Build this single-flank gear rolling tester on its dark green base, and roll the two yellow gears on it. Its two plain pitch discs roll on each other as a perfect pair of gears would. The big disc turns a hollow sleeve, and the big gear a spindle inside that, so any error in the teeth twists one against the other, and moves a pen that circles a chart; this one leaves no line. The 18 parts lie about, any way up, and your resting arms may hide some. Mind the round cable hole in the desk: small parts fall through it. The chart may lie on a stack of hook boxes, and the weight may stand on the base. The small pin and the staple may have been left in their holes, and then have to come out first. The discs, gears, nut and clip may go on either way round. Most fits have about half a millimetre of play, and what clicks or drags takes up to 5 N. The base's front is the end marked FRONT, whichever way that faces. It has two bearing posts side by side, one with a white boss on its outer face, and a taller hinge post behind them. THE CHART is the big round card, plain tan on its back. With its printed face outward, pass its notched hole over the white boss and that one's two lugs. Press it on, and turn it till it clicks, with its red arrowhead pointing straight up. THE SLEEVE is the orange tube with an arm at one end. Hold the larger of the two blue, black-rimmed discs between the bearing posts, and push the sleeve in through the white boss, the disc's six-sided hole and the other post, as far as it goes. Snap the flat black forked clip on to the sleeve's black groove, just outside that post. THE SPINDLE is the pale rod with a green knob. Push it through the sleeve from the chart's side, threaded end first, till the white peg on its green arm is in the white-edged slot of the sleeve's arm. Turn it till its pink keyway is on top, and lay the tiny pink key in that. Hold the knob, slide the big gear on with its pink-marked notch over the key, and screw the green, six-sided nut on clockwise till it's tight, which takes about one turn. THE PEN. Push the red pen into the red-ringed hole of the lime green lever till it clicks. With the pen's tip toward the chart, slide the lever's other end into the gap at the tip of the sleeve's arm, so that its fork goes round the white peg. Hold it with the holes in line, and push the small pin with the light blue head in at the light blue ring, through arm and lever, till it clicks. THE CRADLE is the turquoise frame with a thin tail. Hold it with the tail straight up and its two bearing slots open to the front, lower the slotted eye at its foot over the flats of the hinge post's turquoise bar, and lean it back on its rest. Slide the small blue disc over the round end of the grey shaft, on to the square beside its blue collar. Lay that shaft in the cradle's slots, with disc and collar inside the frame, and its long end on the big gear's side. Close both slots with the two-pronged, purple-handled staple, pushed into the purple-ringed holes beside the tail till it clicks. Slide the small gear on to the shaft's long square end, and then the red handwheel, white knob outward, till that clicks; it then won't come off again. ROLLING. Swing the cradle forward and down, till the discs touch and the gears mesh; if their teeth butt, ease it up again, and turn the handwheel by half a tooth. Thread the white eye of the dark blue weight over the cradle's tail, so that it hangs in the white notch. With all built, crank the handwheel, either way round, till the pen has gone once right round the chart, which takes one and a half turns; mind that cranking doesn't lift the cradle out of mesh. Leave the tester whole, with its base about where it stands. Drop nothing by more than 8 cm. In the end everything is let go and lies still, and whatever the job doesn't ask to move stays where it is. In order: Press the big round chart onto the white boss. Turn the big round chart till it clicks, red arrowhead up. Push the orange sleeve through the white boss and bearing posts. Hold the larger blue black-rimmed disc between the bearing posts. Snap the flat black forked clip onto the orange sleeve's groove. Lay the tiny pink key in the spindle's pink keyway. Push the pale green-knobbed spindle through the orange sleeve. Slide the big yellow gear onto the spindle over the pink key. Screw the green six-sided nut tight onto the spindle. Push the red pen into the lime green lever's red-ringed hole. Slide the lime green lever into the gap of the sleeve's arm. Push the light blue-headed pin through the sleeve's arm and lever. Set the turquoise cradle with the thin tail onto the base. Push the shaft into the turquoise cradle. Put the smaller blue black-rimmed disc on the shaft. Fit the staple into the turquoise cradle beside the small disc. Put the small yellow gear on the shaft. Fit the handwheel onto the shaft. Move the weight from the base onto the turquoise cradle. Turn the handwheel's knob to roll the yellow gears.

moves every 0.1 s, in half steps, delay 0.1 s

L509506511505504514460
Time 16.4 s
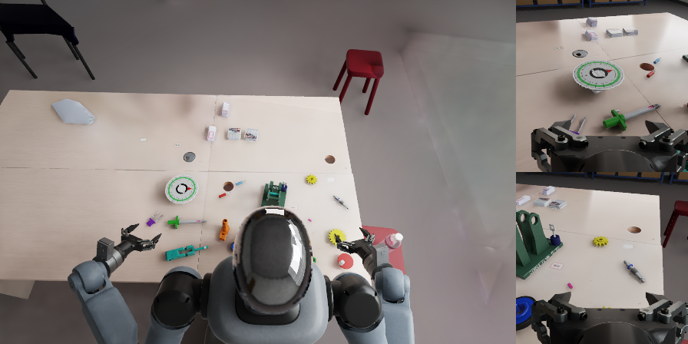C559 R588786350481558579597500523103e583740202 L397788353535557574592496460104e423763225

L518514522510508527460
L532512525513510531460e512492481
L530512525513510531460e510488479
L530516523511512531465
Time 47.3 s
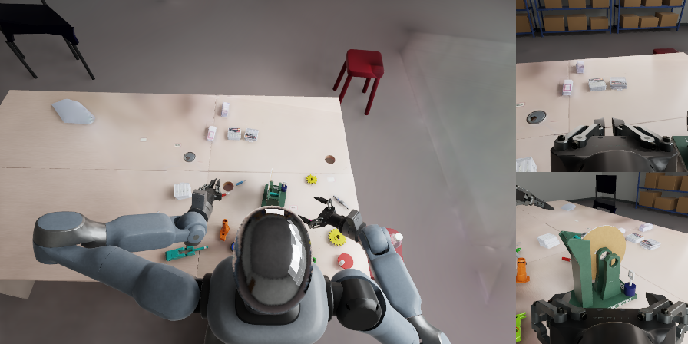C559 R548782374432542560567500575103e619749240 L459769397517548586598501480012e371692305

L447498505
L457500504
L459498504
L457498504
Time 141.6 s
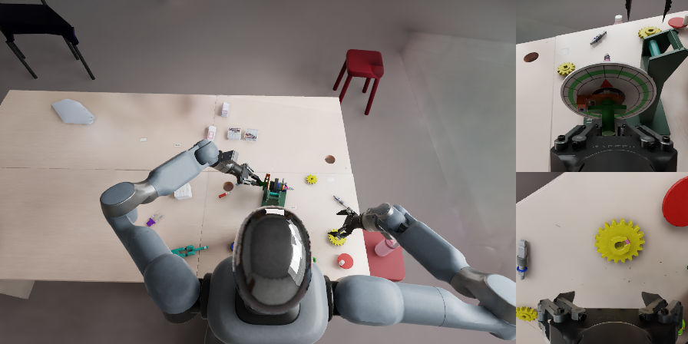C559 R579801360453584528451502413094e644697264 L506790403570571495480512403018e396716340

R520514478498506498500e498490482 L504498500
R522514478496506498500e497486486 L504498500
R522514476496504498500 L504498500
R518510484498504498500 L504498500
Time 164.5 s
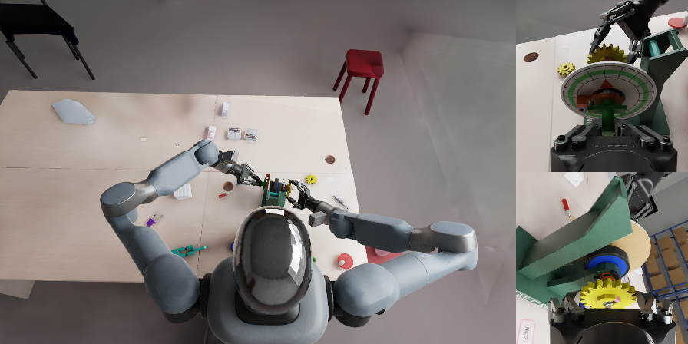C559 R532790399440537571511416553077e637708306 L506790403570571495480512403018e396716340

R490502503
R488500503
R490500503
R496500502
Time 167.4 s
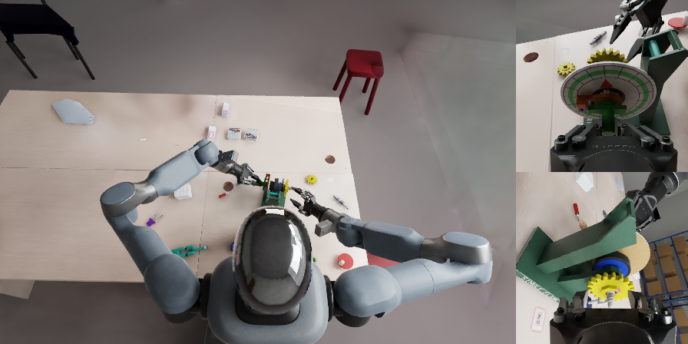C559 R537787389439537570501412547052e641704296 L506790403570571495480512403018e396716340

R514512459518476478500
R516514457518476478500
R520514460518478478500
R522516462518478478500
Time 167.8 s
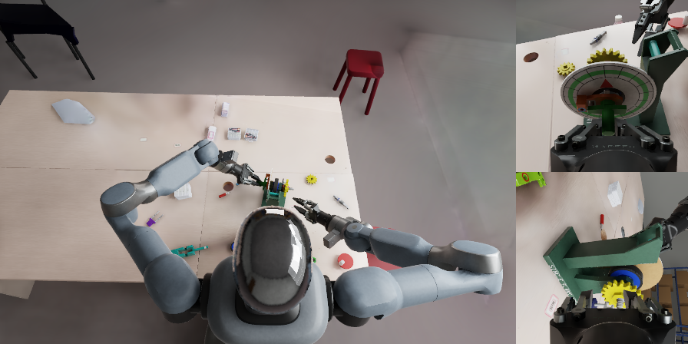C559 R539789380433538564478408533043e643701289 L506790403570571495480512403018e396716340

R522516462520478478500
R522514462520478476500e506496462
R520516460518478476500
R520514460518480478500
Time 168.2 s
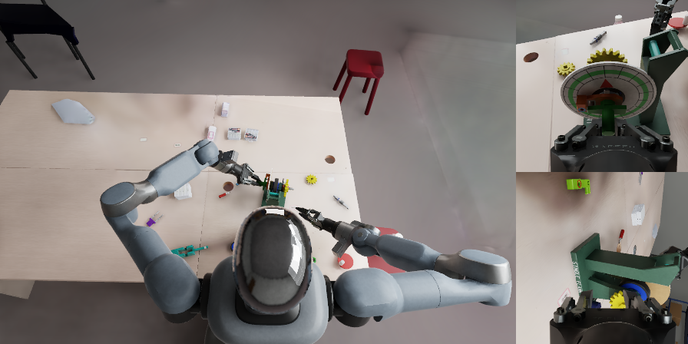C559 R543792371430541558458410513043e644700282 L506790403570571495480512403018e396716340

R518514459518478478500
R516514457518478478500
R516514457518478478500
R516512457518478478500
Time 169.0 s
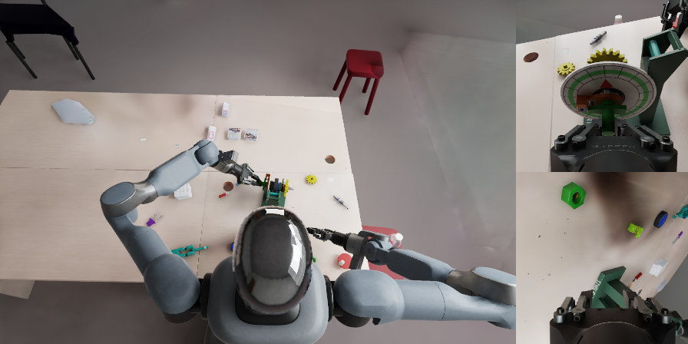C559 R550798354428551547433431471043e644696269 L506790403570571495480512403018e396716340

R514512457520478478500
R516512457520478478500
R514512455518478478500
R516512459518478478500
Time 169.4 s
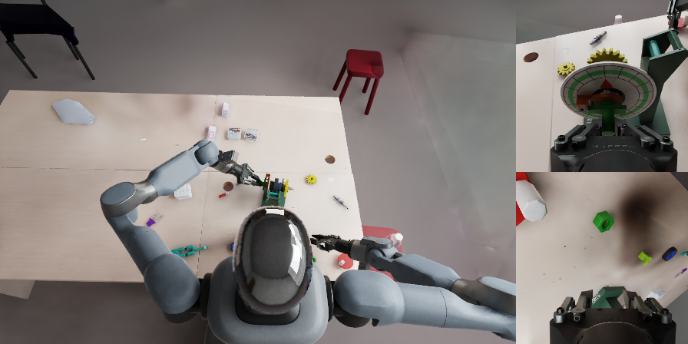C559 R554801346429557542430449450043e644693263 L506790403570571495480512403018e396716340

R514512459518478478500
R516512459518478478500e496478482
R516510461518478478500e496476484
R516514459518478478500
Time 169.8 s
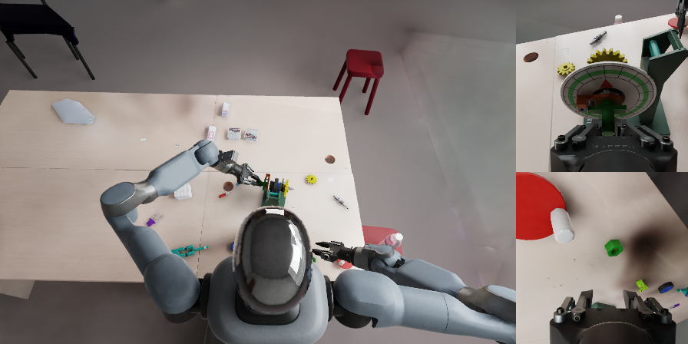C559 R557804337432563539433469432043e643690258 L506790403570571495480512403018e396716340

R515512463518480480500
R513508469516484483500
R509506473511486487500
R503504484505492492500
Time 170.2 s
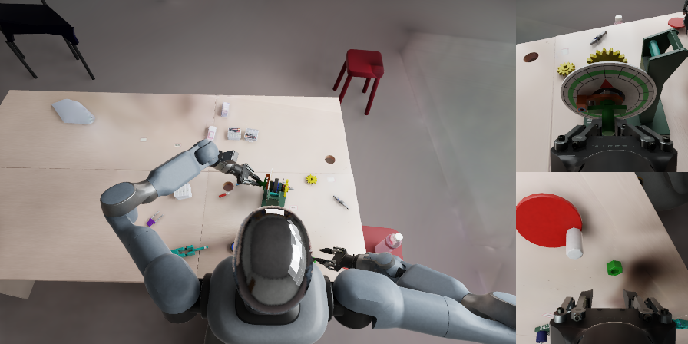C559 R560806330436567537441488420043e642687254 L506790403570571495480512403018e396716340

R503504488505494494500
R505504486507494493500
R507504487507494493500
R505504486507494493500
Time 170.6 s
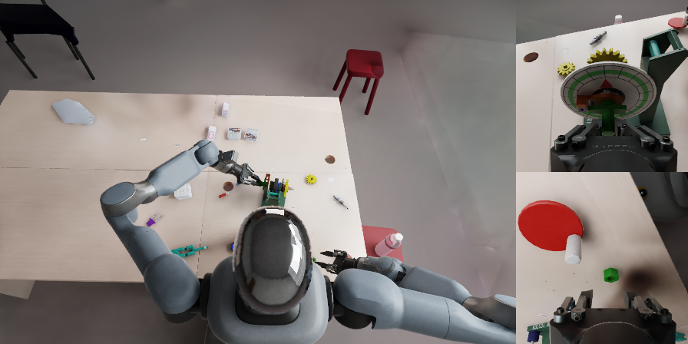C559 R561807327438569537445494417043e641685252 L506790403570571495480512403018e396716340

R505504488507494493500
R503504486505494494500
R503502490502496496500
R502500496
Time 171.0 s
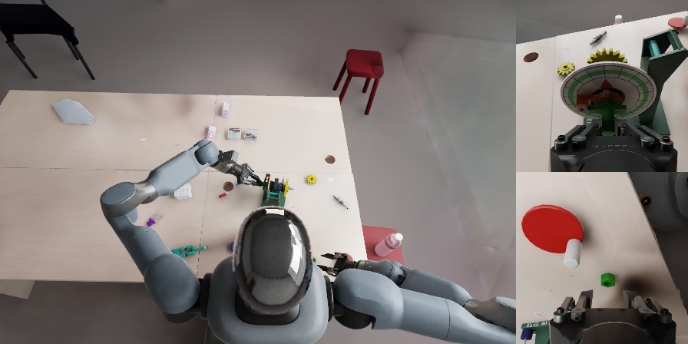C559 R562808325439570537448500415043e641684251 L506790403570571495480512403018e396716340

R500500498
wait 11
R493514505
R487528509500502498500
R487530507
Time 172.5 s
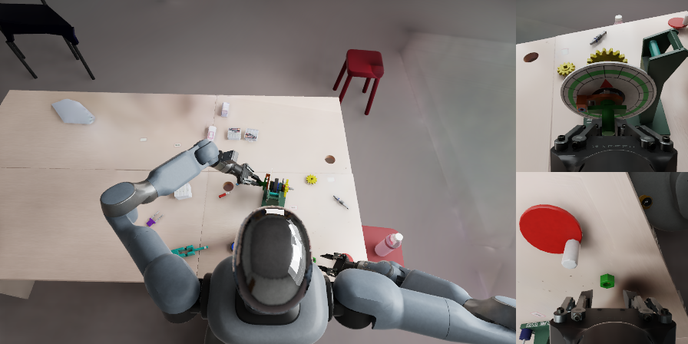C559 R561809325440570537448501415043e641685253 L506790403570571495480512403018e396716340

R490524503
R493520505
R493516505
R495512506
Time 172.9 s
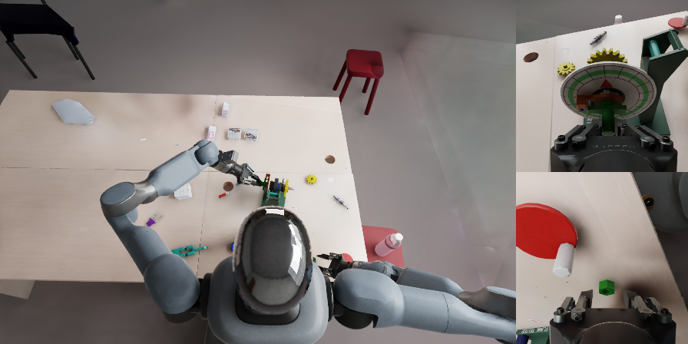C559 R559814326440571537448501415043e643689259 L506790403570571495480512403018e396716340

R495512506
R495512506
R493512505
R496510504
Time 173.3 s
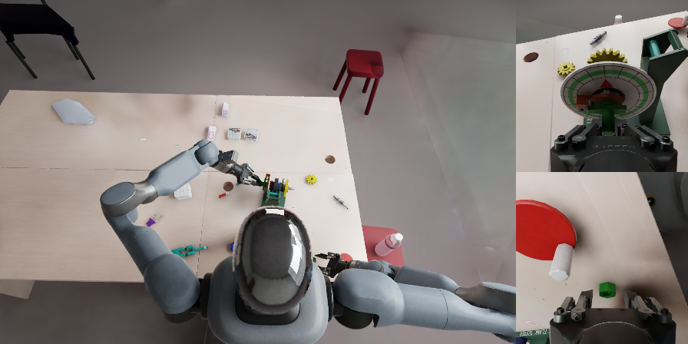C559 R557816327440571537448501415043e644691262 L506790403570571495480512403018e396716340

R500506500500500498460
R502504500500500498460
R500502500500500500469
R500500500500500500478
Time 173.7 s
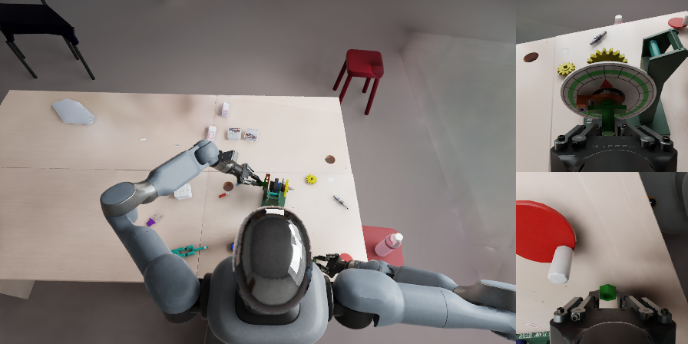C559 R557817328441571538448502415023e644691262 L506790403570571495480512403018e396716340

R500500500500500500478
R500500500500500500478
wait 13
R500468504498502502490
R499436508
R492434541497508510490
R486452563494512518490
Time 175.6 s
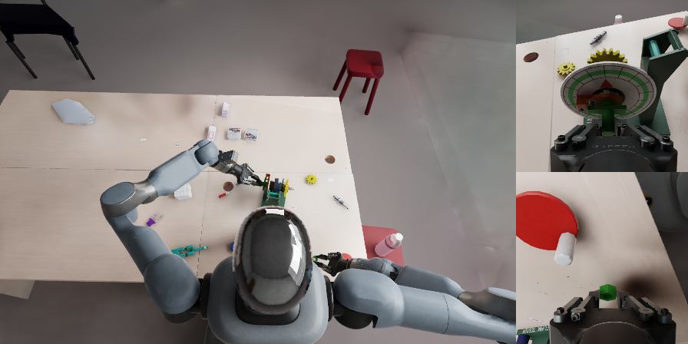C559 R557810328440571537446498416023e643688257 L506790403570571495480512403018e396716340

R492466566494512518490
R498472566492514517490
R496474570490514517490
R496476568493512515490
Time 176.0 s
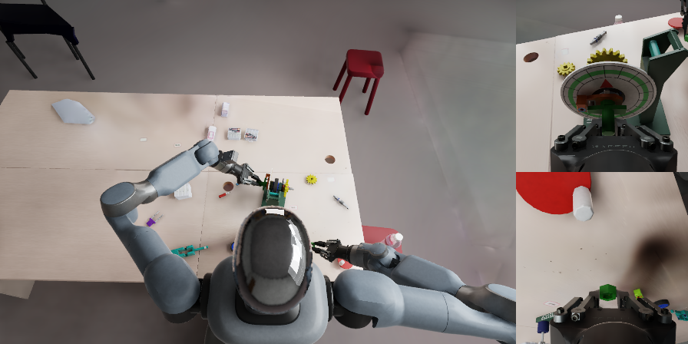C559 R555803339435566538440486421023e643690259 L506790403570571495480512403018e396716340

R496474568492514517490
R496474570488516521490
R497480558490512517490
R497480558490514517490
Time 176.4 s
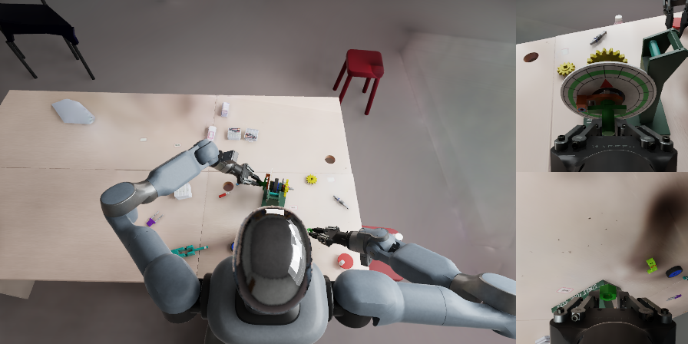C559 R553797353430559541434469431023e644694266 L506790403570571495480512403018e396716340

R492478566488520525490
R496484546495512516490
R498490538493512513490
R494484548488518523490
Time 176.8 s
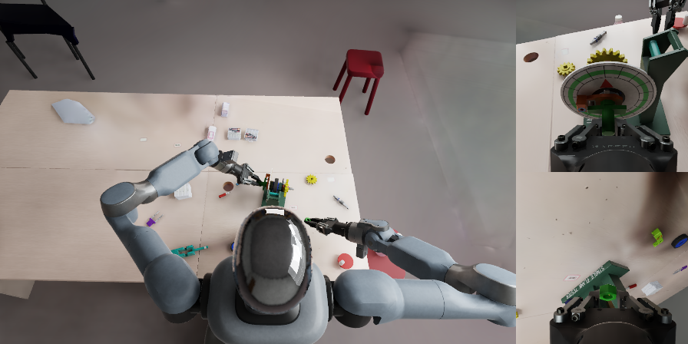C559 R551794363427552544433455442023e645697273 L506790403570571495480512403018e396716340

R491484551485520527490
R495488550485522527490
R494490544485520527490
R493492537485520527490e498524520
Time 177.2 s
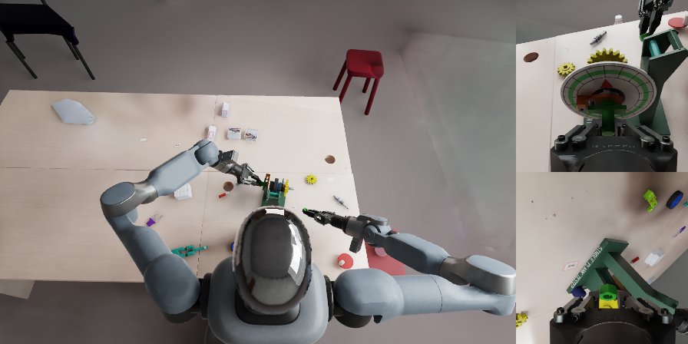C559 R550791372425544550435438456023e644699278 L506790403570571495480512403018e396716340

R495494536485522527490e497526516
R493496533485522529490
R493498531485520529490
R493496531485520527490
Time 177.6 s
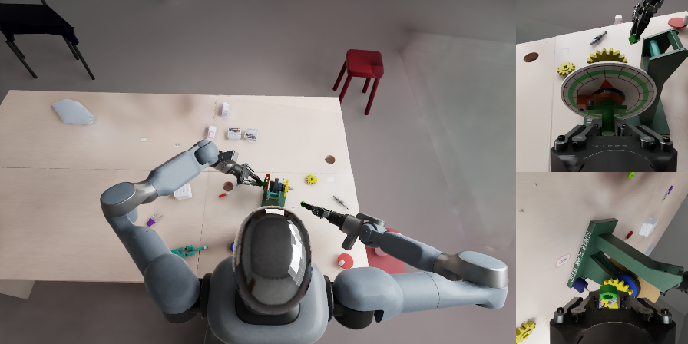C559 R548790380425533558446420476023e644704283 L506790403570571495480512403018e396716340

R493496530485520527490
R491494529485520529490
R491498527485522527490
R491498527485522527490
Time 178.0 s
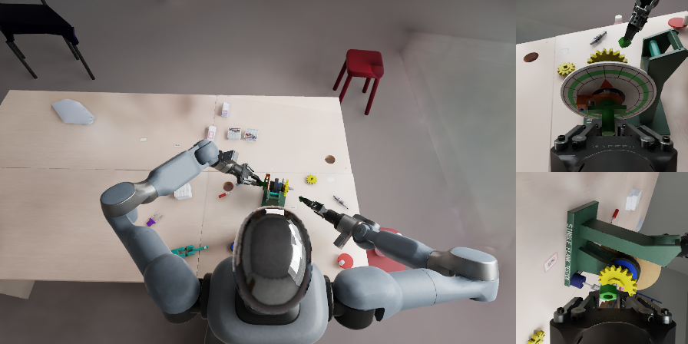C559 R546789386429525566461408494023e643708287 L506790403570571495480512403018e396716340

R490496525485520529490
R490494525485520529490
R495496516493512515490
R495498512495510514490
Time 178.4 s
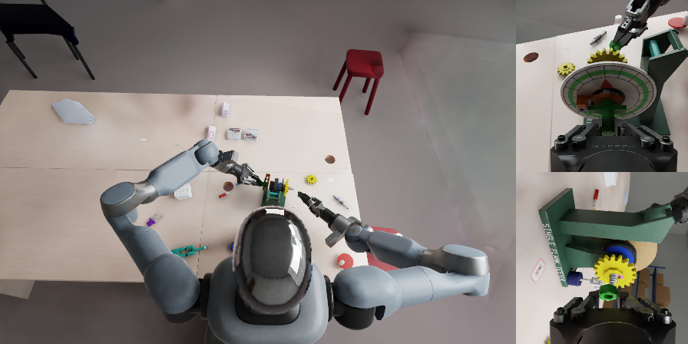C559 R545789391435520573479403508023e642712290 L506790403570571495480512403018e396716340

R495494516492514517490
R491496515490512517490e496522502
R493494515492510517490e496520500
R493498513490512517490
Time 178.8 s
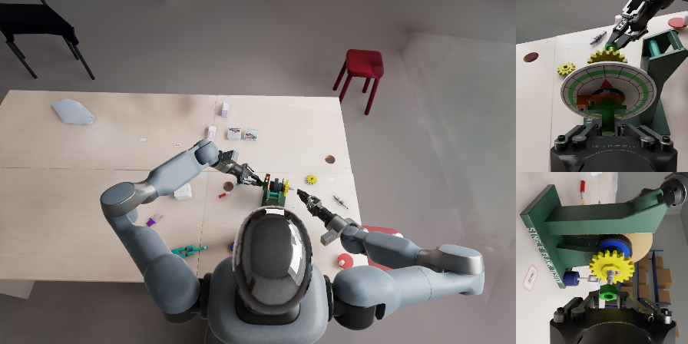C559 R544789394440517578492402516023e641715291 L506790403570571495480512403018e396716340

R493498513490512517490
R493494511495510514490
R495494506499504506490
R498496502
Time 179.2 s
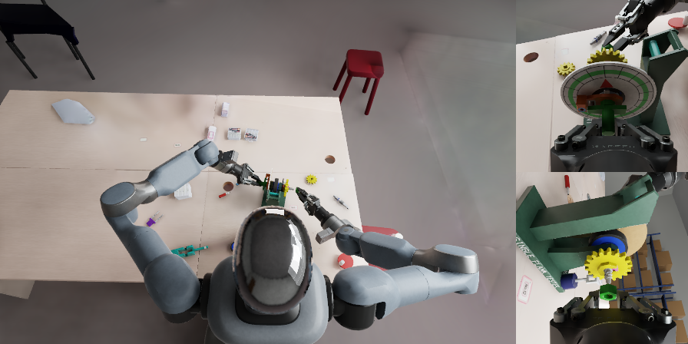C559 R543789396444516581503402522023e640718292 L506790403570571495480512403018e396716340

R500494504
R500496504
R500496504
R500496502
hold
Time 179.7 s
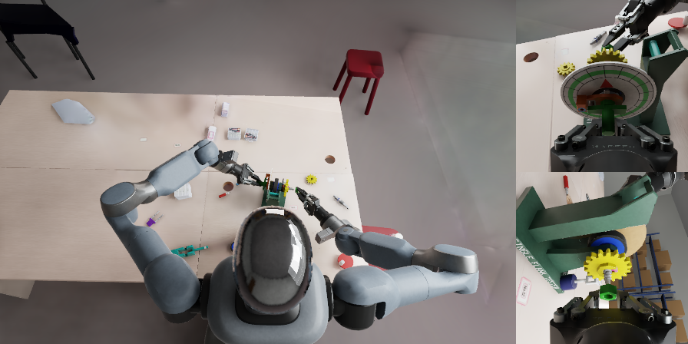C559 R543789396444516581503402521023e640718293 L506790403570571495480512403018e396716340

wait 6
R492500501
R486502503498500500490
R484502504
R490500503
R490500501
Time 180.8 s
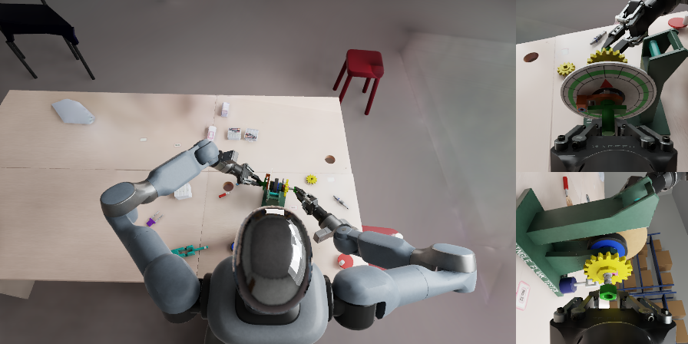C559 R541789397444516581503402522023e639719294 L506790403570571495480512403018e396716340

R490502501498498500490
R490502501
R492500503
R492500501
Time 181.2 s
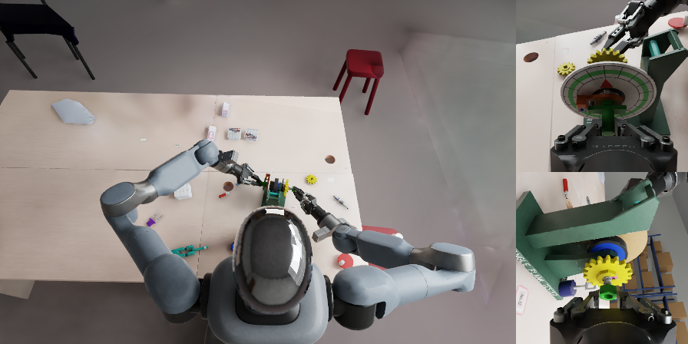C559 R539789397443517581503403522023e639720294 L506790403570571495480512403018e396716340

R492500501
R496500502
hold
hold
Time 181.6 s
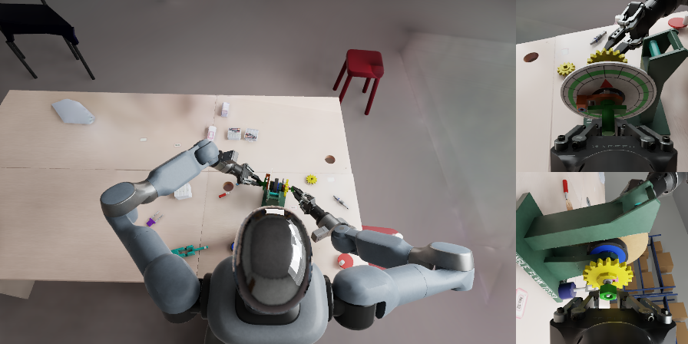C559 R538789397443517581503403522023e639720295 L506790403570571495480512403018e396716340

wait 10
R496500500
R494500501
R494500501
R492500501
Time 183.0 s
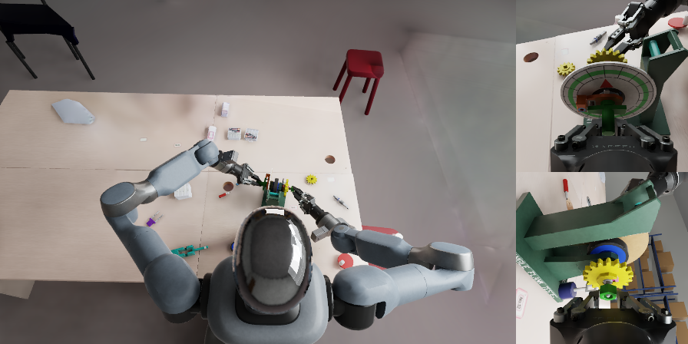C559 R538789397444517581503403523023e639720295 L506790403570571495480512403018e396716340

R492500501
R492500501
R492500499
R492500499
R492500499
R492500499
R492500499
R492500501
R492498501
R492500499
R492500499
R492498499
R492500499
R492500499484500504490 L504498500513500495490
R492500499467500507490 L504498502525500492490
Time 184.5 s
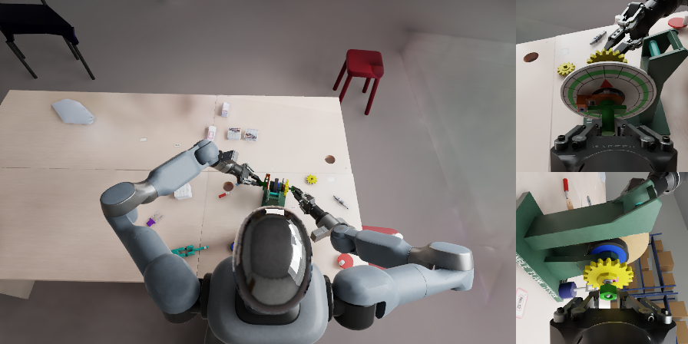C559 R538789397444519581504403525023e639720295 L506790403570571496480514403018e395716339

R490498499463498509490 L504498498531500493490
R490498499463498509490 L506498499531500495490
R492498499463498507490 L506498497529500493490
R492498499463498507490 L506498499529500493490
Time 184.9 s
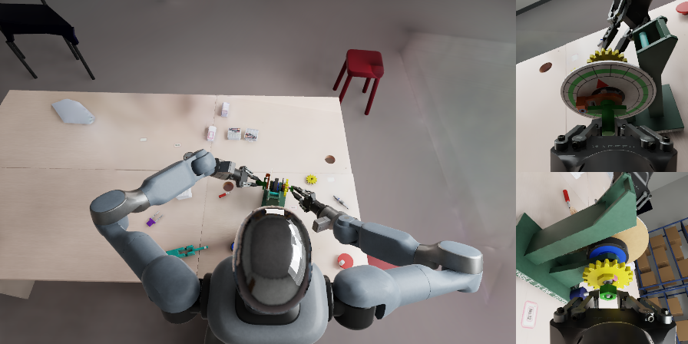C559 R538789397443534575509412547023e640715293 L506790403573568509481532407018e390716333

R492498497463498509490 L506498497529500493490
R494498499465498509490 L508498497531500493490e481522468
R494498499465498507490 L508498497531500493490e483524468
R494498501463498507490e495508512 L508496499529500493490
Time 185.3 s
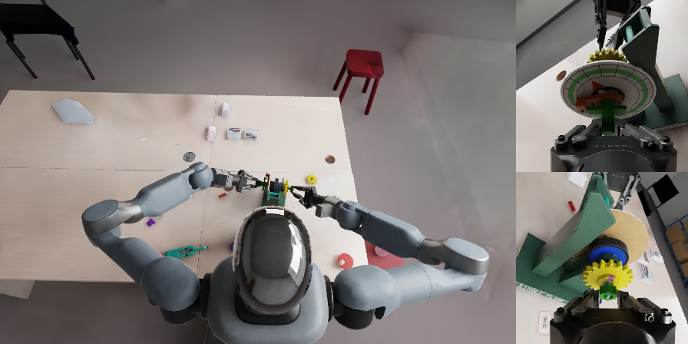C559 R537790397440552561514432572023e641712294 L506790403576560525484555418018e384719326

R494498503463498509490e493512515 L506496499529500495490
R494498503465500509490 L504498498529500495490
R494498503465500507490 L506498497529502493490
R494498503465498509490 L504498498529502493490
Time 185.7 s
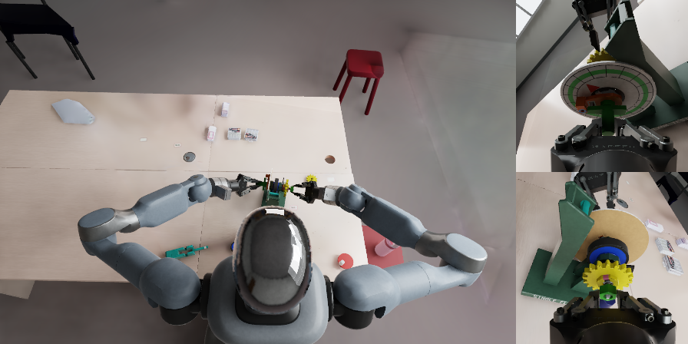C559 R537790396437564544517456588023e639713298 L506790404578550537486572432018e382722321

R496498504465498509490 L504498498527500492490
R496500504463500509490 L504498496527500492490e498526480
R496500504463500509490 L504498496529500495490e500528480
R495500506463500507490 L504498498529500495490
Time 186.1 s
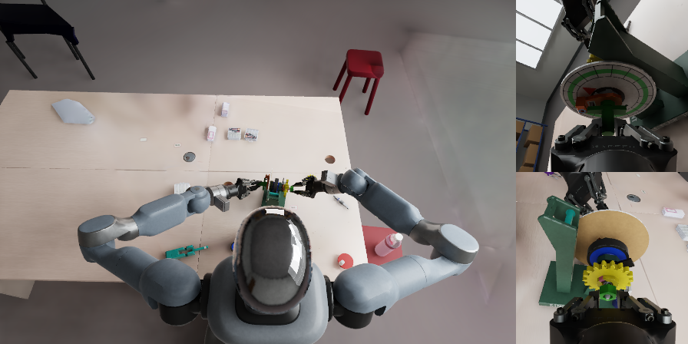C559 R537790396433570525518483597023e637714305 L506789404580537547490586450018e381725317

R495500506463500507490 L504498496529500495490
R495500506465500509490e472524544 L504500496529500493490
R495500506465500509490e470526543 L504500496529502493490
R495500506463502509490 L504500498527502494490
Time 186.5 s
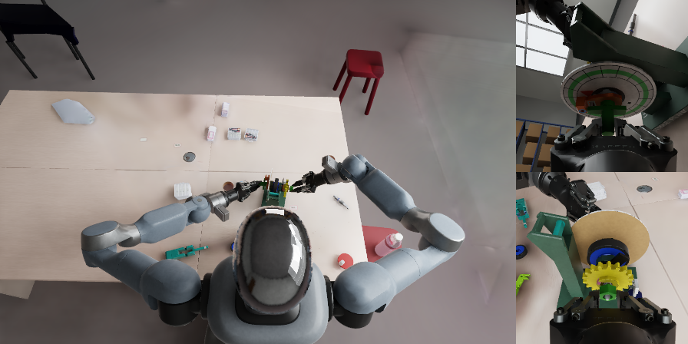C559 R537790396430571505518511598023e631717315 L506789404581522554494595470018e381730314

R496500504461502508490 L504500496527500494490
R495500506463500509490 L504500496529500495490
R497500506463500509490 L504500496529502495490
R497500506463502509490 L504500496529502495490e518538496
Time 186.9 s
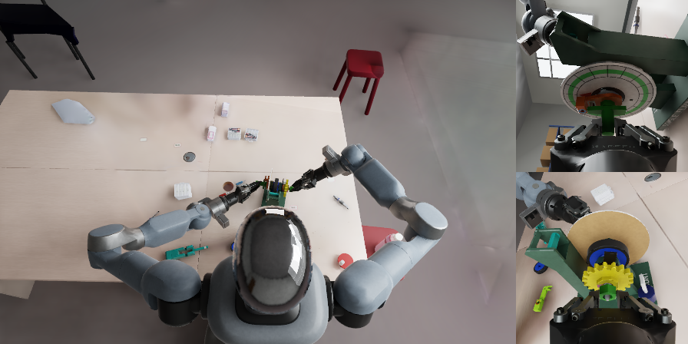C559 R536790396426565486517539591023e624719324 L506788404582507557498600491018e383735314

R498500504463502509490 L504500496529502493490e521542494
R498500504461502508490 L504500498529500493490
R497500506478502504490e464490537 L504502498516500497490
R497502506e488486517 L506502499
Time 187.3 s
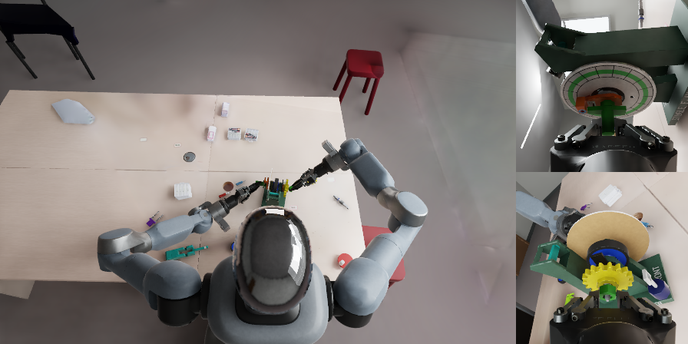C559 R536790395422555470515562577023e615721334 L506788404582492557502599511018e387742314

L506500497
L506500497
L506500497
L506500497
L506500497
L506500497
L506500497
L506500497
L506500497
L506500497
L506500497
R498500502500500500528 L506500497500502500514
R498500502500500500528 L506500497500502500514
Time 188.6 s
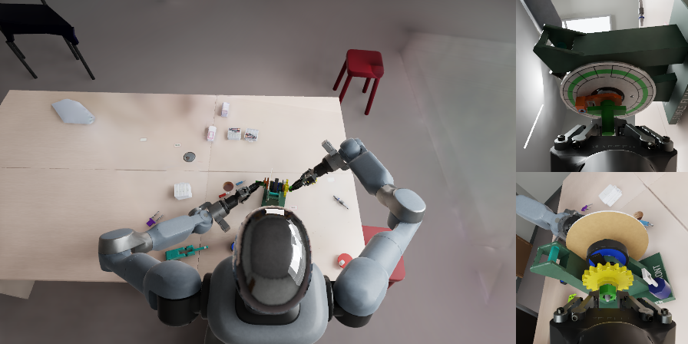C559 R536790395422555470515563576025e614719335 L506788404582492557502599512018e388742314

R498500502502500500524 L504500496500502500512
R504504500500500500508 L494504501
R504502498 L494504501
R504502498 L498502502
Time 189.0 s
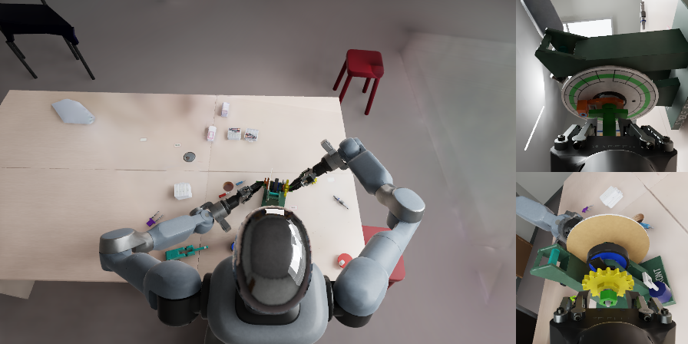C559 R535789396422555470514563577050e614719335 L508788403583491556503599512030e388742314

hold
hold
R504500500516502499500 L498504500484500503500
R506498503532504501500 L498502500469500507500
R504490496536504501500 L502492496467500507500
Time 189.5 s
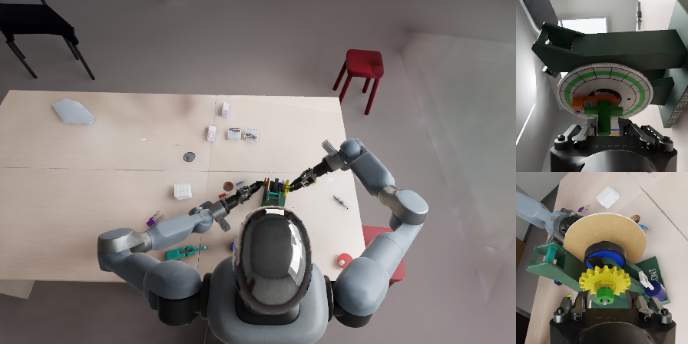C559 R536790397422557476516556581050e617719332 L506790404582498557500600503030e387741314

R497490492536502501500 L508488497469502505500
R493492489536502503500 L509490495468502503500
R495496489536502503500 L504490498467500505500
R495498489536500501500 L504492496469502505500
